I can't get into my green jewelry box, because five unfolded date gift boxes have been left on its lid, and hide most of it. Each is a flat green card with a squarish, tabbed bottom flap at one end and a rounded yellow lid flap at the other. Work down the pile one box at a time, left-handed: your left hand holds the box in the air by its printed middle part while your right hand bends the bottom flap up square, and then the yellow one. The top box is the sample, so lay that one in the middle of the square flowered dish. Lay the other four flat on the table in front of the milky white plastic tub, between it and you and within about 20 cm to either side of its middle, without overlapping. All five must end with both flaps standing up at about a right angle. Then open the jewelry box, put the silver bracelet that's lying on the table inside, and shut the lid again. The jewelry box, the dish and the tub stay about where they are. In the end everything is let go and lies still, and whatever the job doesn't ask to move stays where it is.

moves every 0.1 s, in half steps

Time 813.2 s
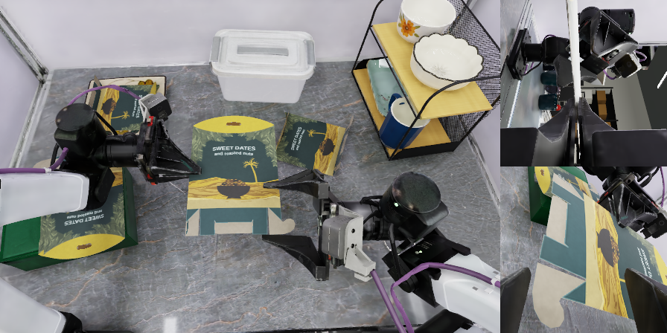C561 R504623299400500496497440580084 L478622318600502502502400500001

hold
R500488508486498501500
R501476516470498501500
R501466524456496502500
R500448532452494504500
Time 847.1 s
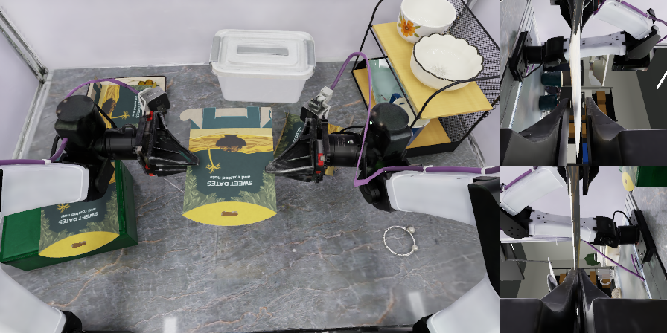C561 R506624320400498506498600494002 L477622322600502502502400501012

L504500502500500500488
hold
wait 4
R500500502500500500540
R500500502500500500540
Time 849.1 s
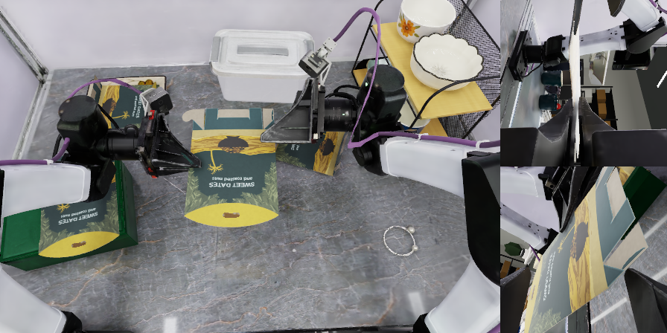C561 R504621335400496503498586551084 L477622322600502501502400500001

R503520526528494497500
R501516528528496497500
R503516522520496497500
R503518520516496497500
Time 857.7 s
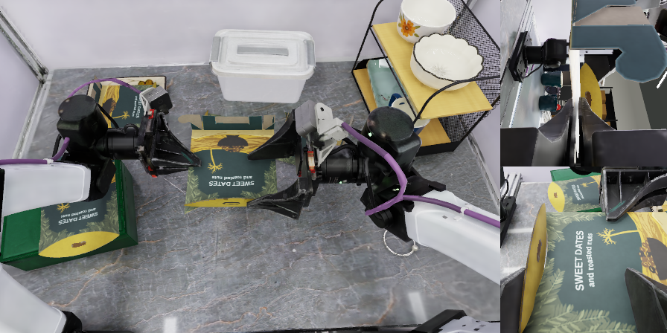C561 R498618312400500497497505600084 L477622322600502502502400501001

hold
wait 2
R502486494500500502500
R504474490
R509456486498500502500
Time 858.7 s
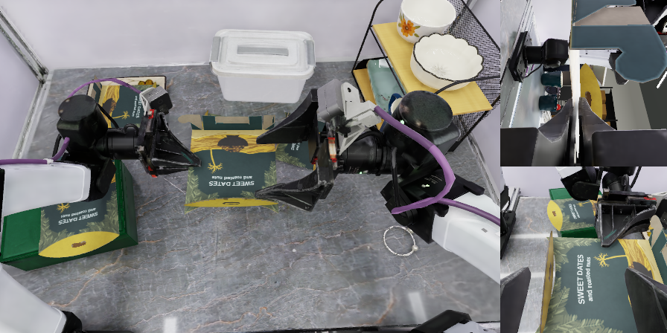C561 R502602311400496499499499600084 L477622322600502502502400500001

R556448493477518487500 L543526486501500514499
R540480494475514487500 L541524488499498514499
R530506501467512486500 L549524486501496518499
R522532509461510486500 L557528487503494522499
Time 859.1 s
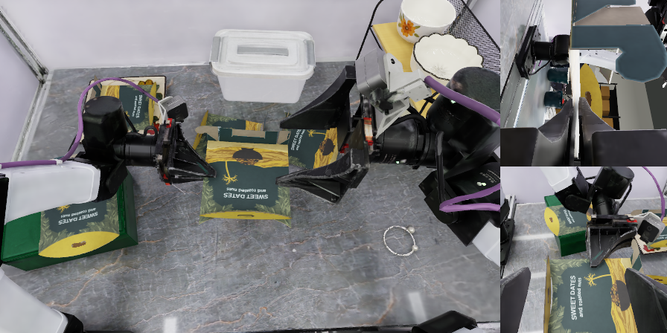C561 R509593310400499506506503600084 L484627319600508499508400502001

R523538517457510486500 L567534487505494524499
R523532519456510490500 L575538482505494528499
R519532519454508492500 L575540482505492528499
R517538517450508492500 L575542486505490530499
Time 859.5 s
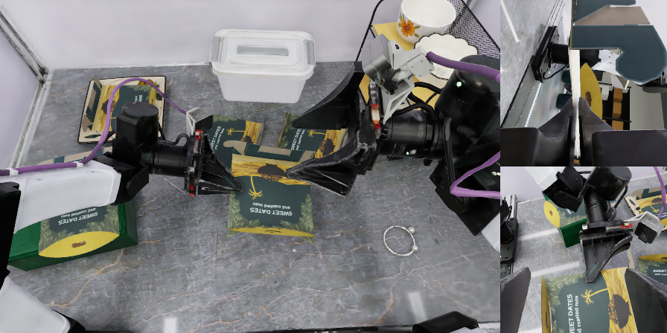C561 R513594313401503512512517598084 L496633315598521497521402501001

R511534513460504494500 L552530495505492522499
R512528511460504494500 L552532499505492524499
R514526509458504496500 L556538499505492524499
R517524513456504496500 L570548493503492528499
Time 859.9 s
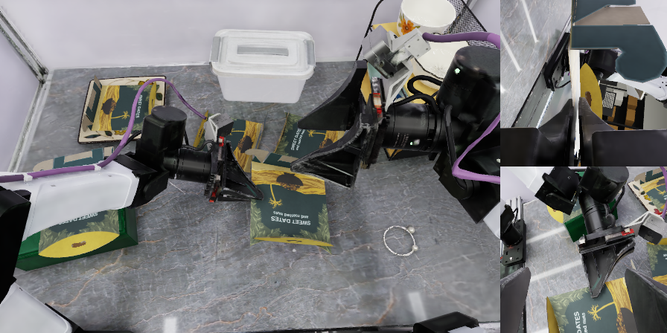C561 R515595315401506515516530594084 L506637312595531498531405499001

R512526509462504496500 L555544491501494524499
R514526507458504498500 L552546493499492522499
R516526507454504498500 L554544497501490520499
R518522509456504498500 L554538501503490516499
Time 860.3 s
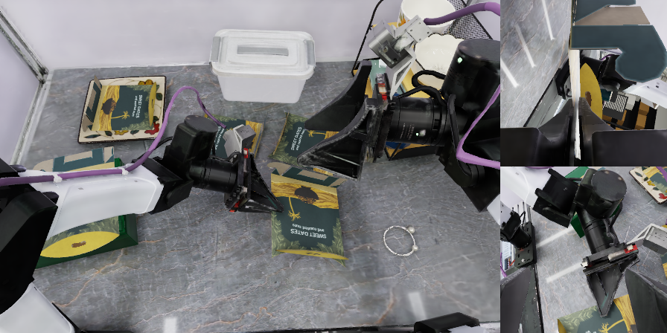C561 R518596317402509517519543588084 L515644309592540498540408499001

R521522511450506500500 L552546495501494512499
R520522507448506501500 L540546500500492508499
R518522505452504502500 L530540507500492504499
R514518503458502502500 L521532515504490500499
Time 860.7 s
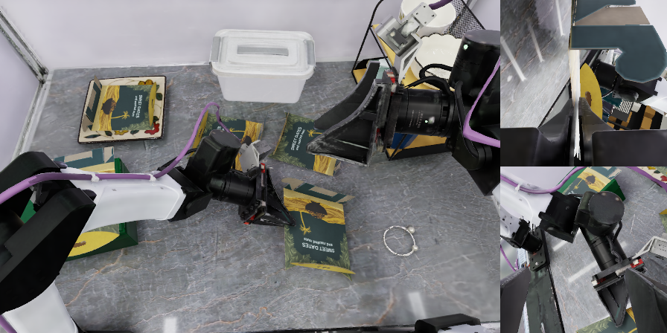C561 R521596320403512520523557579084 L520653306588547497547412501001

R510518498464500502500 L517520517506492496499
R510516496468500500500 L515514515506494494499
R508516496470500501500 L512516509504496494499
R506516498474500501500 L510516506504496496499
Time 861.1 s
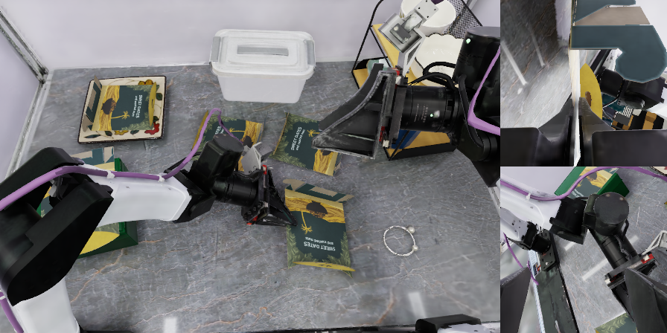C561 R523596320403513521524564572084 L521656308589546498546411500001

R504516498474500501500 L508516504504496496499
R504516498476498501500 L506516504502496496499
R506514498476498503500 L506518502
R504514498480498503500 L504518500
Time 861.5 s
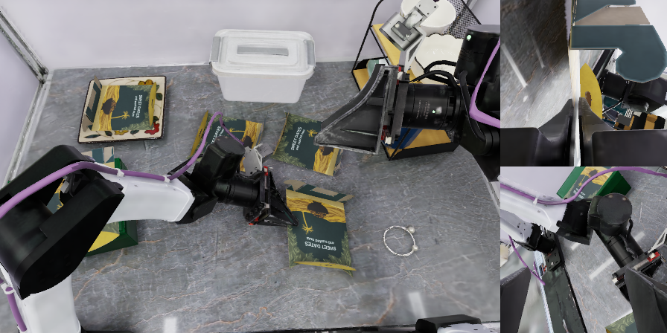C561 R523596321403514521525568569084 L522658308589545499545411499001

R502516496482498501500 L502512500
R500516494484498501500 L500506498
R498516494486496501500 L500504498
R498516496486496501500 L500504496
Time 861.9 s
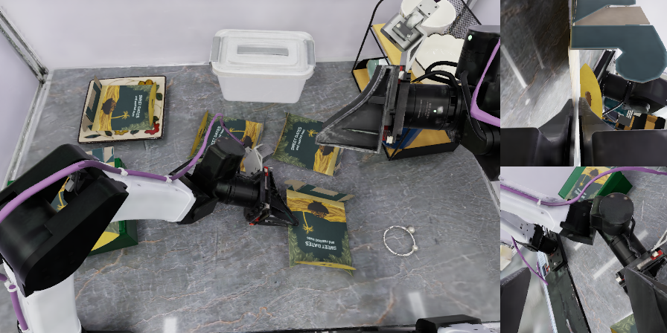C561 R524597321403514521525570567084 L522659309589545499545411499001

R498516496488496501500 L498506496
R500514496488498501500 L498506496
R500508496492498500500 L496508496
R500504496 L498504498
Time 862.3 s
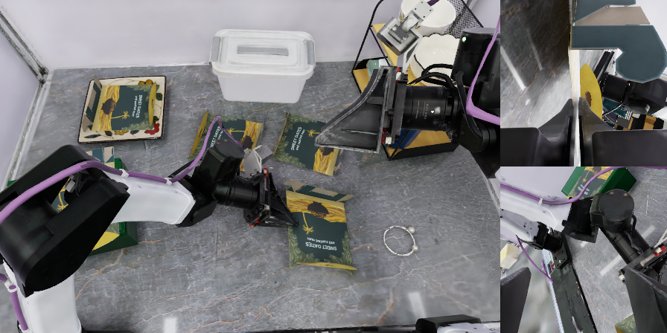C561 R524598320403515520524574563084 L522659308590544500544410500001

R500504498
hold
hold
hold
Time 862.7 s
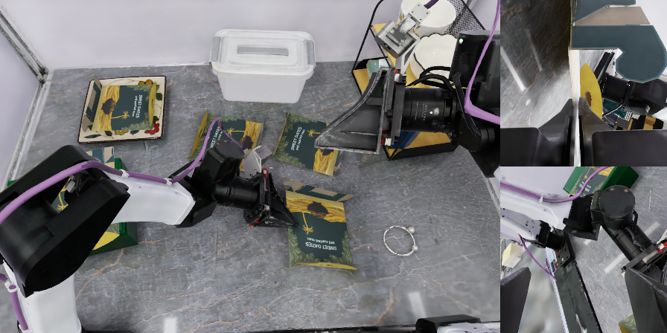C561 R524599320403515519524575562084 L522659308590544501544410500001

hold
hold
hold
hold
hold
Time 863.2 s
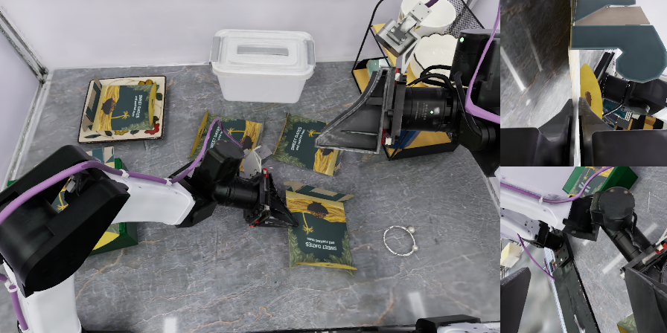C561 R524598320403515519524574563084 L522660308590544501544410500001

hold
R500500500500500500472 L500508500501500512540
R500500500500500500472 L500514500501500524540
R500500500500500500480 L502520500500500534540
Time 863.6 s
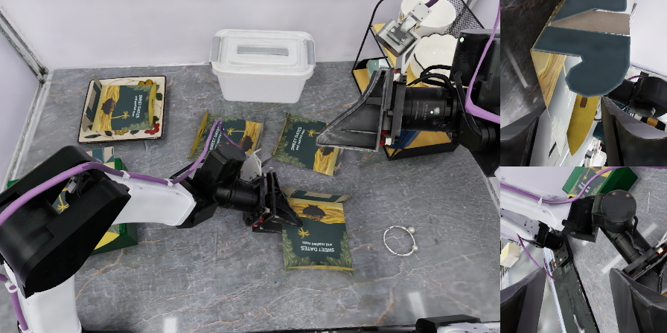C561 R524598320403515519524574563057 L522662307587550500550413502040

L506512506502500538528
L505504512506500538524
L501506512506500540514
L490506510504500536500
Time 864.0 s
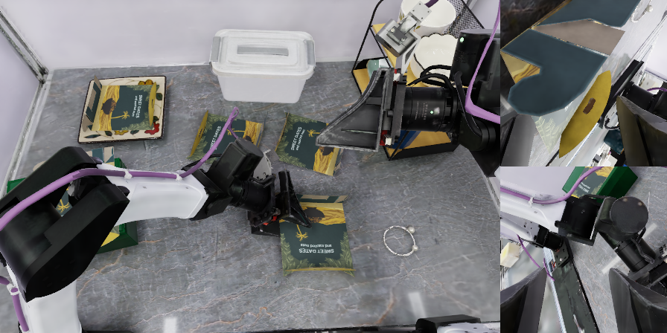C561 R524598320403515519524574563057 L524665307577564500564423501066

L482504507502500532500
L470498507503502522500
L464486506503502514500
L468452508504502506500
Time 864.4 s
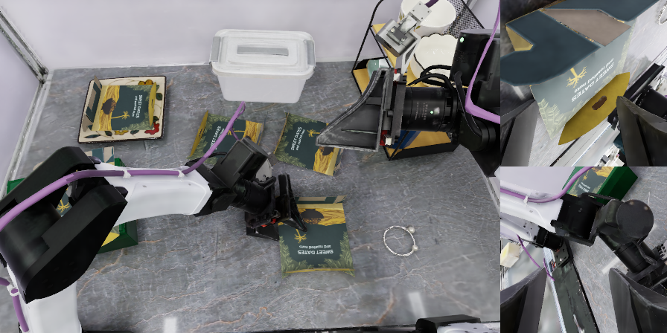C561 R524598320403515519524574563057 L521668306570572499572430501066

L469422511506502504500
L463396520508498502500
L461382528512496501500
L466394532512496501500
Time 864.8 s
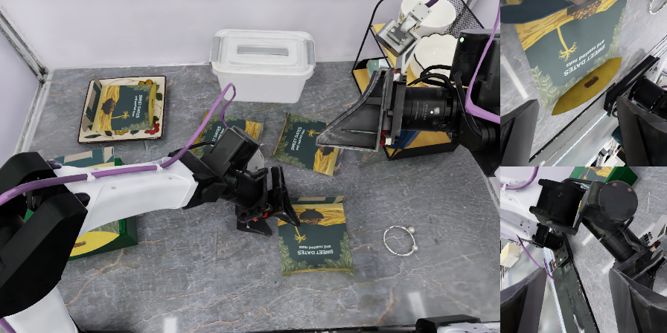C561 R524598320403515519524574563057 L516660306568573499573432501066

R498500502 L452412540516492503500
R496500504 L436430545520490507500
R496500504 L422438548521488511500
R481504513494498502500 L412440548523486511500
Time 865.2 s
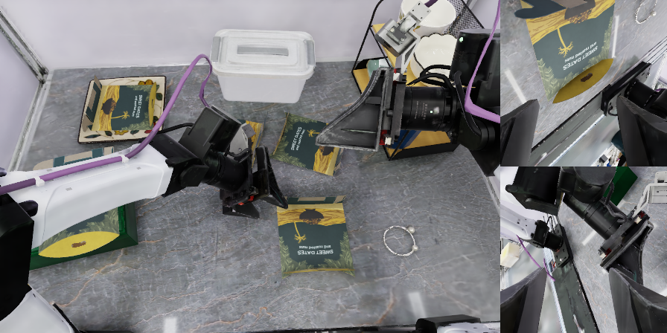C561 R524598320403515519524574563057 L510650312567574508574433500066

R467508520488496501500 L406448541523486513500
R457510528484494501500 L402456537523486515500
R463508522486496501500 L421474522517490515500
R453510526484496499500 L417480516515490517500
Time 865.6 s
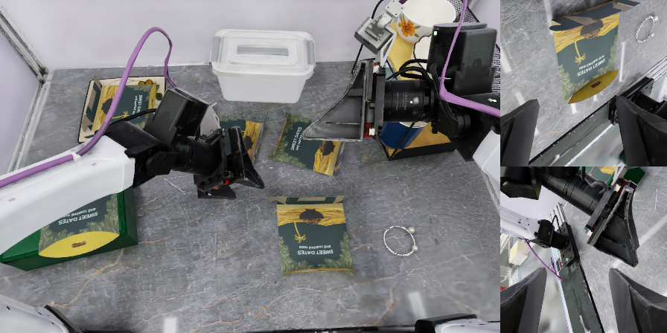C561 R519601324402516514521579558057 L498643319563574523577436498066

R442514533482496499500 L413480512515490519500
R424518542478494499500 L397476515517486521500
R440520535480496499500 L415476512515488517500
R442524531480500497500 L414476508515488517500
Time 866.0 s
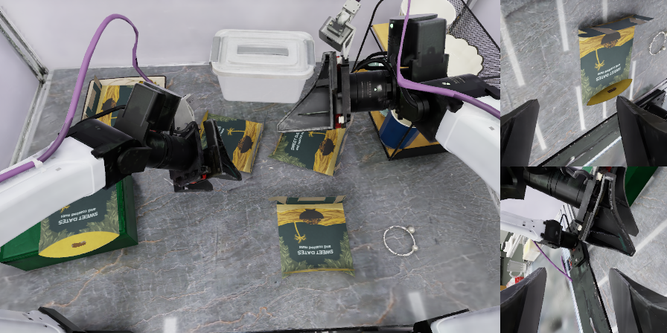C561 R510604328402517506517584551057 L487640322556576533581441498066

R437522529482500497500 L410482502513490519500
R422524532480498497500 L394484503513486523500
R435522525484498497500 L414484500511488519500
R437528523482500497500 L414486498511490521500
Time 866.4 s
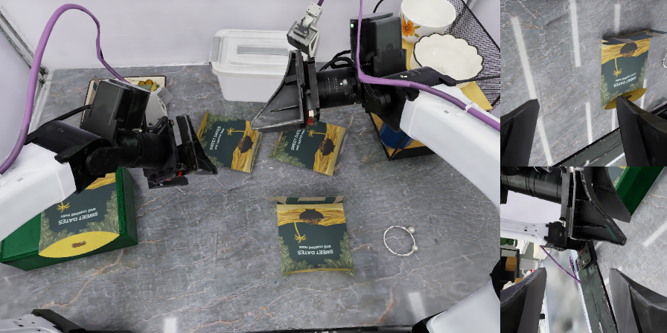C561 R500608331402518500516589543057 L476637324549577542584446500066

R435528521482500497500 L410492496511490521500
R421530522482498497500 L392496499511488525500
R435526517484500497500 L412494496509490520500
R433532511484500495500 L414494496509492518500
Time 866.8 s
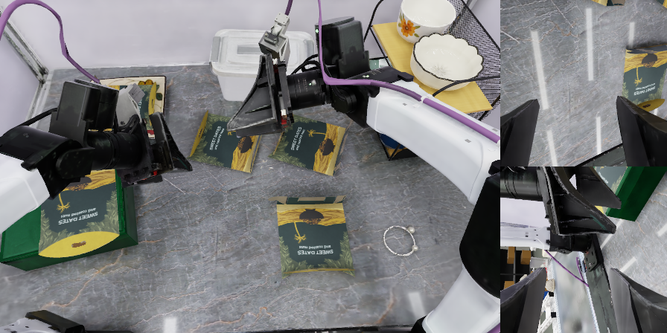C561 R491614333402519494516592535057 L464636325540577549588453503066

R433532511484502495500 L412500496509494518500
R421536512484500495500 L394504497509490520500
R435532511486502497500 L416502494507492518500
R434538503484500495500 L420498490507494520500
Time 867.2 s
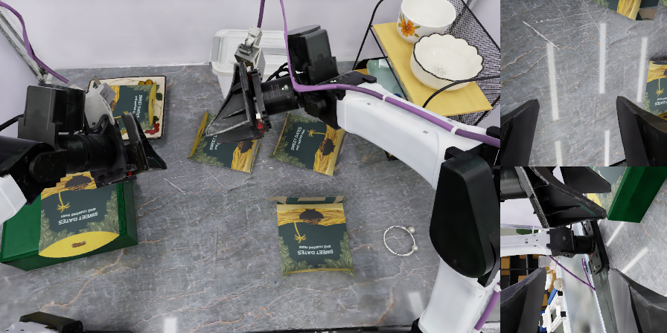C561 R481619333403520489517595527057 L452636326532577555591458506066

R434536501486500495500 L416500488507496520500
R422538500486500495500 L397504487507492522500
R436532501488502495500 L417504486503492518500
R434538493486500495500 L421502478503494520500
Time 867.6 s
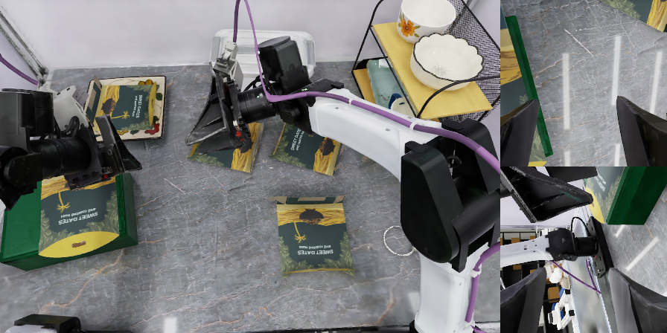C561 R472626332404522485518596520057 L440637326523577559593465509066

R434538495486502495500 L421502474503496522500
R424542492486500495500 L401504471503492524500
R440536495488502495500 L421502474503494520500
R439540487488502495500 L425504468501494520500
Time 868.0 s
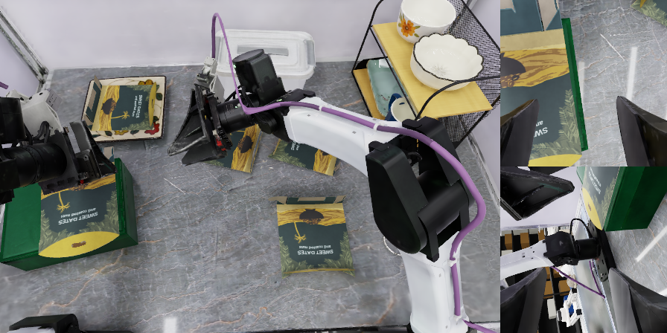C561 R464632330405522480520597513057 L428637324514577563595472513066

R437540485488502495500 L424506462499494522500
R427544484488502495500 L408508457499490524500
R439536487490502496500 L428504464499492520500
R439542479488502493500 L430506459497494522500
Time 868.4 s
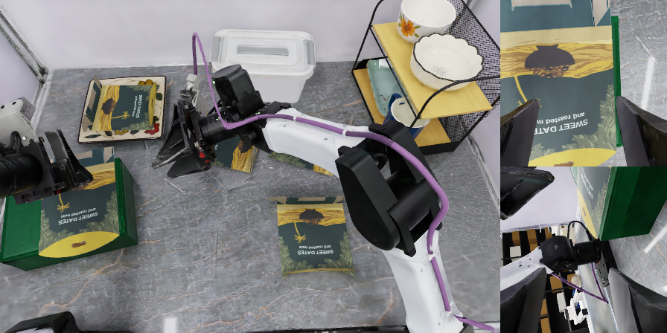C561 R456639327406523476522597507057 L417638321504576564596480518066

R439542479488502493500 L430506453497494522500
R435544479488502495500 L419508446495492524500
R445540483490502496500 L434506453495494520500
R463526488492504496500 L448506455495496520500
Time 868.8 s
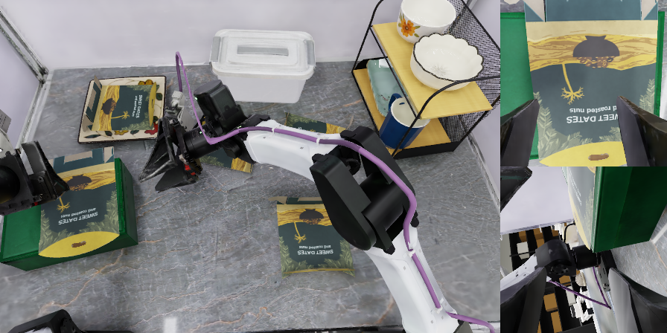C561 R449646323407524472525597502057 L407638316493576565597489523066

R478506499498506498500 L458508458493498516500
R484492505502506500500 L458508458493496516500
R486492507504506502500 L462504462493496514500
R488494505504506502500 L470506466493496512500
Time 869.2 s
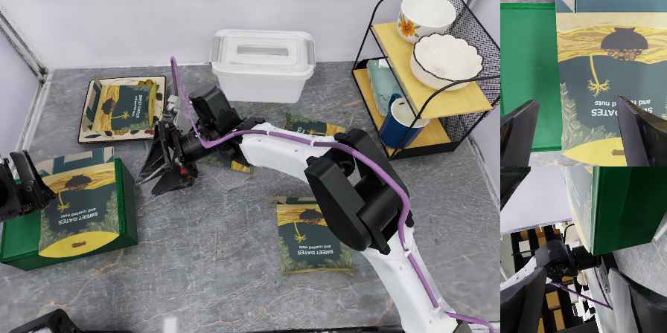C561 R447646322407524472525597501057 L401639312487576564597495525066

R490498506502506500500 L475506469494498510500
R492500504 L477506471494496508500
R494500502 L479504471494496508500
L481504473494496506500
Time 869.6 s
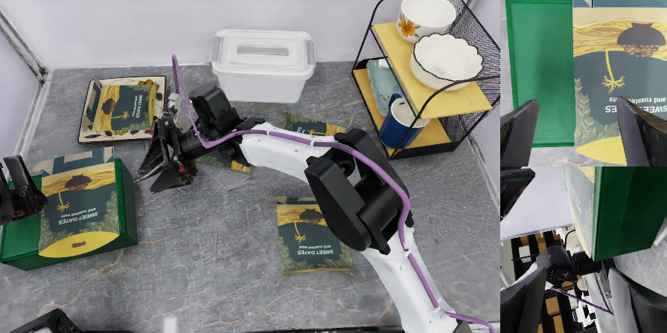C561 R447646324406525474525597501057 L398639310483576563596499527066

L481506471494498506500
L485506475494498504500
L491504478494498504500
L499502484
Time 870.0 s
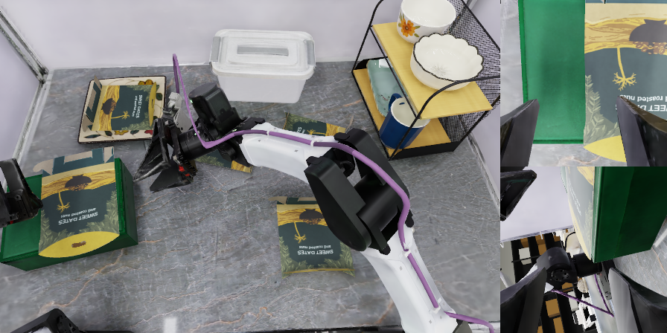C561 R446646324406525475525597501057 L396640309481576562596501528066

R500500496 L499502484
L499502486
L501502486
L501502486
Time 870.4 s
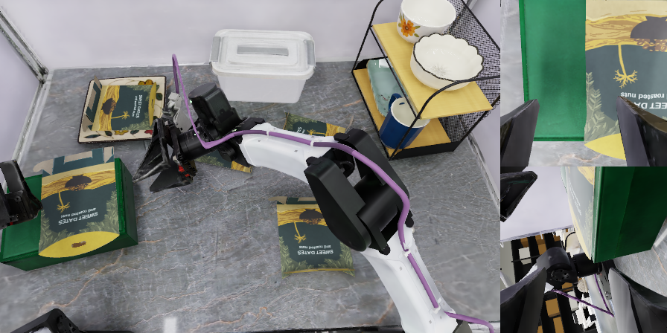C561 R446646324406525475525597501057 L396640308481576562596502528066

L498502490
L498502494
L498502498
hold
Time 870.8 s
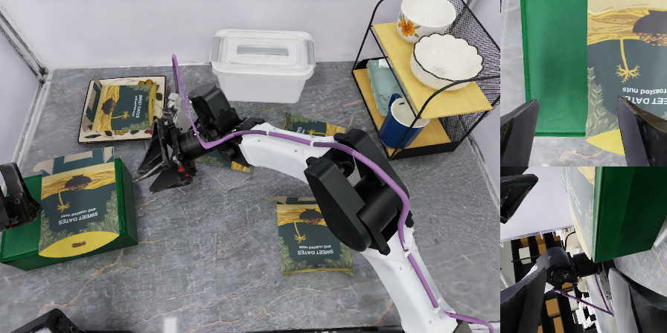C561 R446646324406525475525597501057 L396640307480577561596502528066

hold
hold
L497518516500504500460
L495532528502506500460
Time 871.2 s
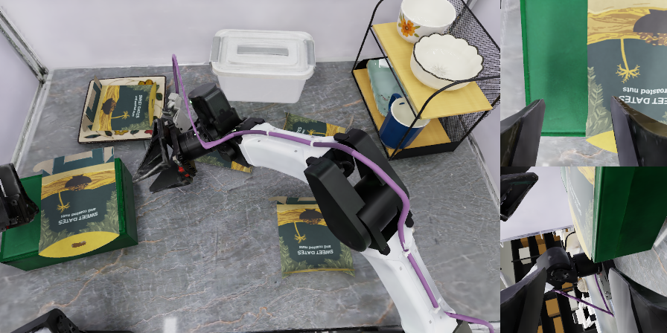C561 R446646324406525475525597501057 L396641307481578560596502528041

L495532530502506500460
L494528532506506500472
L494516536510506502477
L496516534510506502491
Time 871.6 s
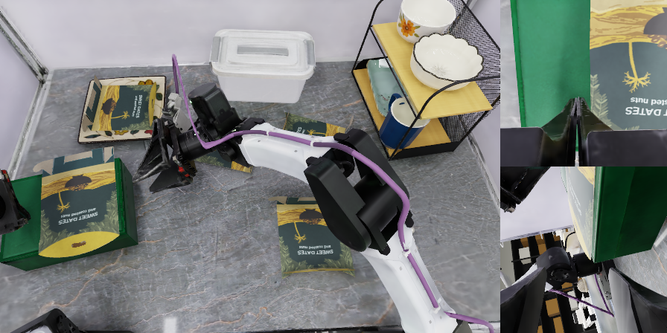C561 R446646324406525475525597501057 L395647308482579558596502527000

L499516530510506502500
L499512526510506502500
L499510524510506502500
L501506522510506502500
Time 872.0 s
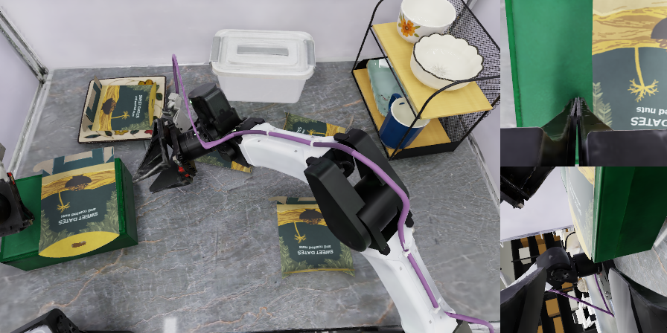C561 R446646324406525475525597501057 L395651309482579558596502527000

L503508522508506502500
L503508520508506500500
L503506520508504500500
L503502520508504500500
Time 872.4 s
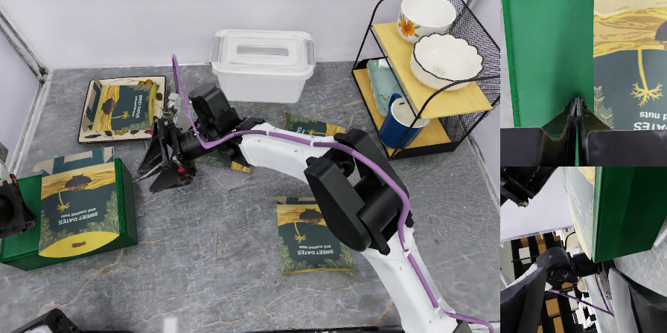C561 R446646324406525475525597501057 L394652309482579559596502527000

L505500518508504500500
L503500516506504500500
L503500516506504500500
L505502516506504500500
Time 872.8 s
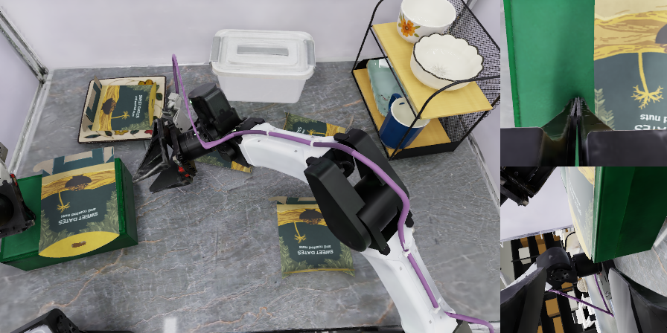C561 R446646324406525475525597501057 L394652310481578560596503527000

L505500514506504500500
L506502510
L506502506
L506502502
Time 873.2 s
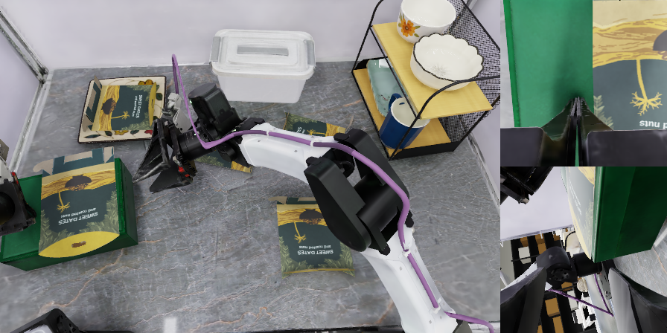C561 R446646324406525475525597501057 L394652311481576562597503526000

L506502502
L506502500
L506502500
L508502500498502496540
L510502500498502496540
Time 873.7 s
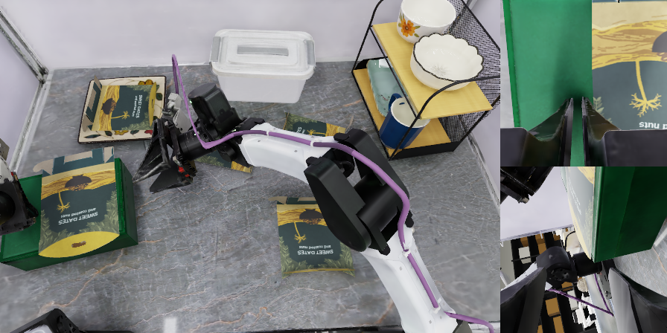C561 R446646324406525475525597501057 L394652312481576562597504525022

L510502500498502498540
L514502499498500496540
L512502497498500496540
L510502494496498494530
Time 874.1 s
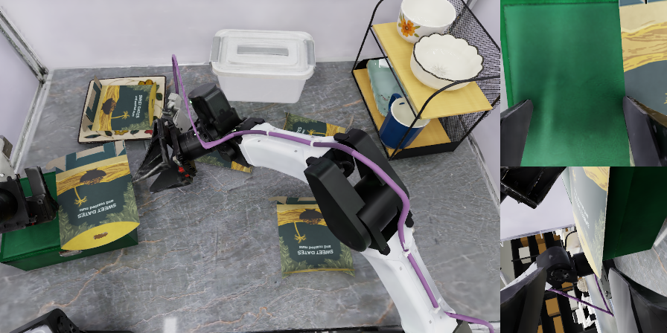C561 R446646324406525475525597501057 L395652313482575563597504524079

L506504492496496496508
R500502500 L504502490496496496500
R498508504498502508500 L504502490496496496500
R496516508495504516500 L502502490496496496500
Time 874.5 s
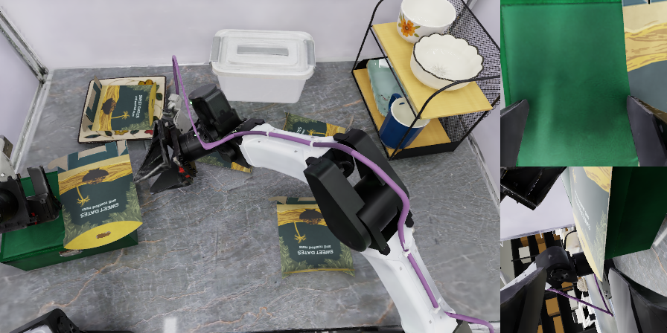C561 R447647323406524475525597501057 L395652313482575563597503524083

R487524513493504526500 L502492490
R477528519492506534500 L502482492
R463530514493506530500 L510458490498504498500
R458528506493506524500 L518432491502508500500
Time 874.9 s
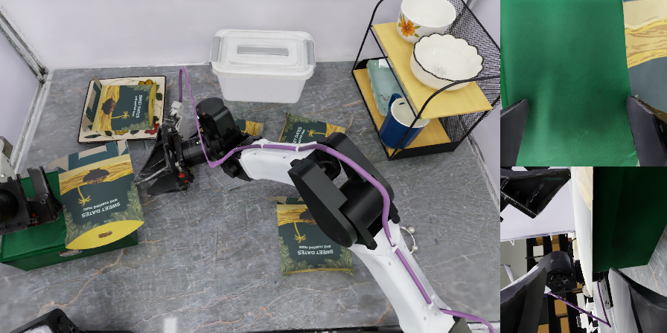C561 R444652325404513476514599496057 L397652311484578561597501524083

R452510500495504518500 L534410492510518502500
R444490497501504514500 L540394500518524507500
R442480499503504512500 L542398500520526507500
R456480508506506510500 L528424501514520507500
